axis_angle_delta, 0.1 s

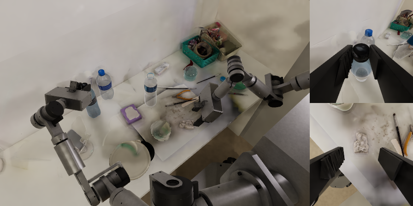R 303 -23 83, 23 25 -94, 76 -65 1, 69. L 661 321 215, 55 -67 -49, -77 -64 0, 31. Camera -4 467 952, 45 -36 -81, -63 -78 0

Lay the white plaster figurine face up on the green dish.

right position: 0.0 0.3 0.1; rotation: 0.24 0.59 0.77 0.6; gripper: 6.8
left position: 0.0 0.0 0.0; rotation: -0.49 0.10 -0.87 0.1; gripper: 0.0
